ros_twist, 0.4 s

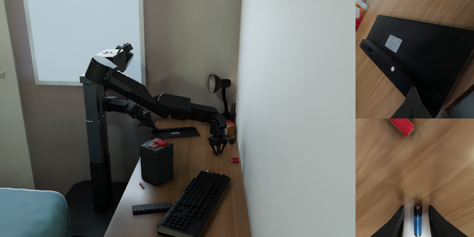R 608 -187 13, 4 -4 -100, -64 -77 1, 30. L 225 78 32, 79 -13 -60, -53 -64 -56, 0. Camera 562 -1829 799, -10 93 -34, 99 10 0

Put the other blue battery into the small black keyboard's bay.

right_twist: {linear: {x: 0.002, y: -0.002, z: 0.002}, angular: {x: 0.02, y: 0.00, z: 0.00}}
right_gripper: {position: 0.000}
left_twist: {linear: {x: -0.001, y: 0.001, z: 0.000}, angular: {x: 0.00, y: 0.00, z: 0.00}}
left_gripper: {position: 0.000}
